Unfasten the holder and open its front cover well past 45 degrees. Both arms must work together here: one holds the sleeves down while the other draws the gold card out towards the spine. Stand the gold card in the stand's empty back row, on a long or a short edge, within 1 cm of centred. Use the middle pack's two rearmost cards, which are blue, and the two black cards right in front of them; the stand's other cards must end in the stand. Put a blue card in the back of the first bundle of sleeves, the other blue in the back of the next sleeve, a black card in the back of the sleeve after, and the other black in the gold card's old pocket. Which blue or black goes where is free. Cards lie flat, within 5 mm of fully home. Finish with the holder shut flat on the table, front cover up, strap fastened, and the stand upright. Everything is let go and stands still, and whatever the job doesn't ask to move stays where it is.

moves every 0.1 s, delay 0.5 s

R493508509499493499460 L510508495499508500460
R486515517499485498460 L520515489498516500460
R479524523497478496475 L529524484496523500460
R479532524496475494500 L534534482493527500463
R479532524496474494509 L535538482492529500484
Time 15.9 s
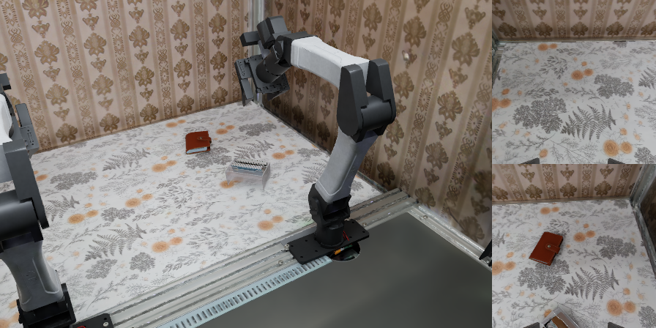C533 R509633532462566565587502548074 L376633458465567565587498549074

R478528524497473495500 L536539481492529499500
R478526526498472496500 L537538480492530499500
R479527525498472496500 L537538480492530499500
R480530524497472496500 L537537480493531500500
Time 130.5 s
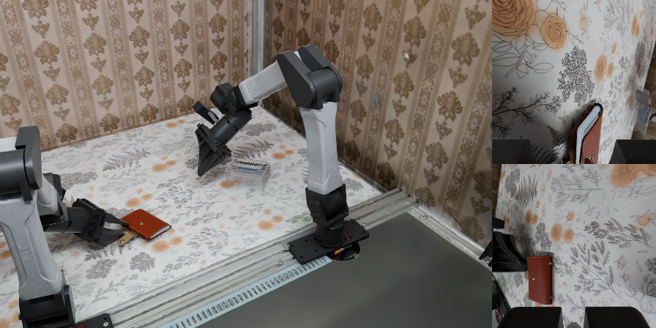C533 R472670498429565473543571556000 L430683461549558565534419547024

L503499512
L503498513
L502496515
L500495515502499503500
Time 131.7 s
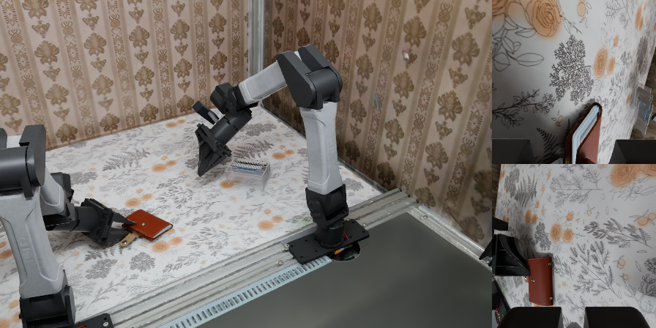C533 R472670498429565473543571556000 L434684463551558563533419548024

L497488513504499503500
L497488513504499503500
L497488513504499503500
L497488512504499503500
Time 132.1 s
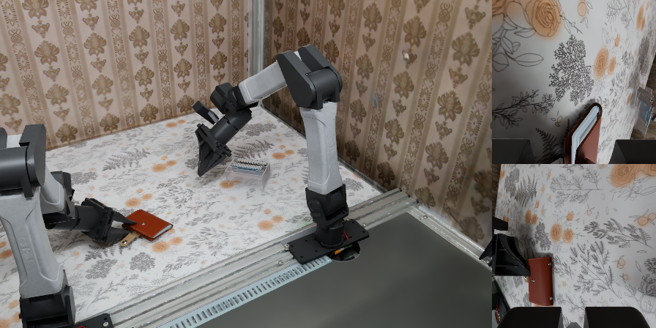C533 R472670498429565473543571556000 L435684463551559562533419549024

L497489510504499503500
L497493506503499502500
L498497503
hold
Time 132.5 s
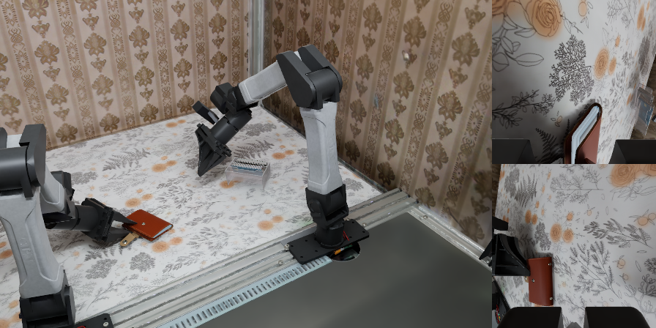C533 R472670498429565473543571556000 L435684463551559562533420550024

hold
hold
L501496501
L502493503499500500500
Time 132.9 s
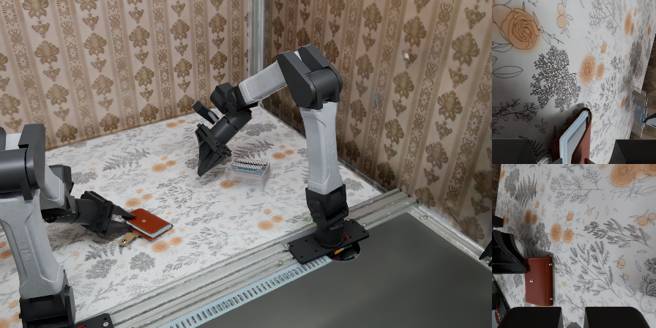C533 R472670498429565473543571556000 L434681466549558565534419547024

L503490504
L503489505
L504490505499500502500
L504490506497500502500
L505490508497500503500
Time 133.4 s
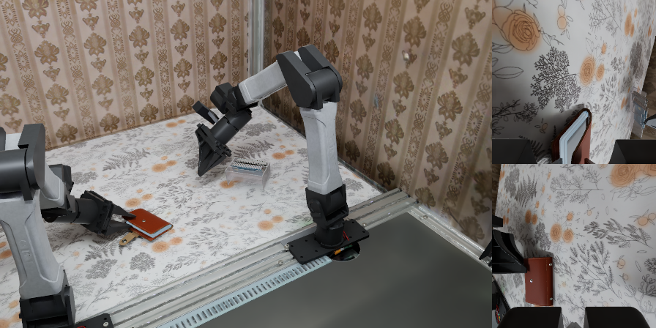C533 R472670498429565473543571556000 L434681466549559564534419548024

L504489509498499503500
L505490510498499504512
L506490511497499504512
L507490513496499504505
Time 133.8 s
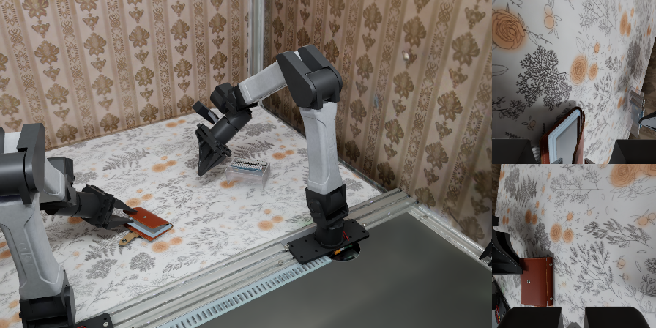C533 R472670498429565473543571556000 L435678467549561563535421550024

L507490514496499504500
L508494515495499505507
L508498515494499506508
L509503515492499506500
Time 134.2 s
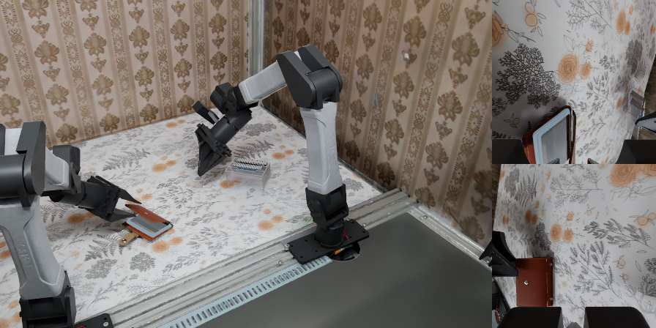C533 R472670498429565473543571556000 L437674469547565560538424553034

L508506515491498506500
L509509517491498506507
L510511518491498506507
L511512519491498505500
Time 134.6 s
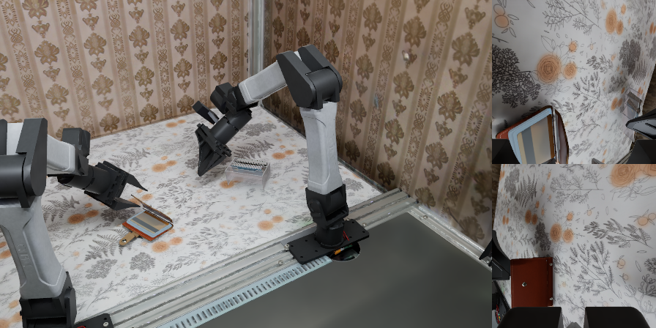C533 R472670498429565473543571556000 L440669474544569557542428555042

L510513518491498505500
L509515517492498505500
L509517515493498505500
L508519514493499505500
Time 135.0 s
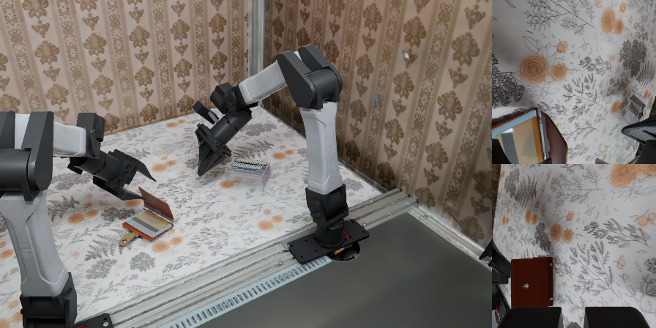C533 R472670498429565473543571556000 L444666479540575552546434560050

L507519512492499504500
L505518509493499503500
L504517507495499503500
L504518506495499502500
